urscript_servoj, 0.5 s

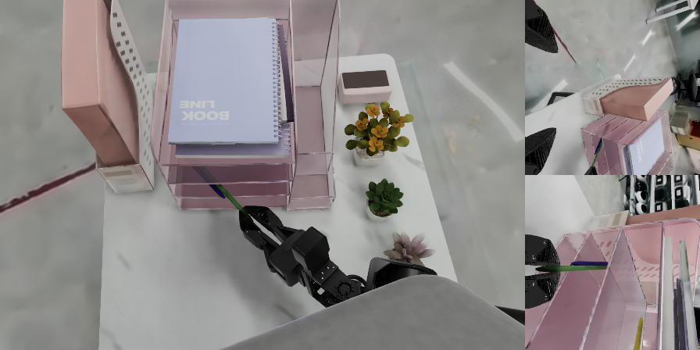R joints -26 -40 79 -103 -39 -5 -30, 419 34 94, 76 56 -32, 59 -81 0, 7. L joints 25 26 73 -153 -5 78 -95, 265 448 373, 75 -29 -59, -36 -93 -1, 92. Camera 142 33 885, 41 -4 -91, -11 -99 0
servoj([-0.4560, -0.6908, 1.3829, -1.7929, -0.6857, -0.0951, -0.5213]) # right
rq_move(236) # right
servoj([0.4387, 0.4565, 1.2691, -2.6656, -0.0810, 1.3564, -1.6617]) # left
rq_move(0) # left

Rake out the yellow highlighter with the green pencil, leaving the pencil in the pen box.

servoj([-0.4461, -0.6984, 1.3931, -1.8164, -0.6786, -0.0912, -0.5337]) # right
rq_move(255) # right
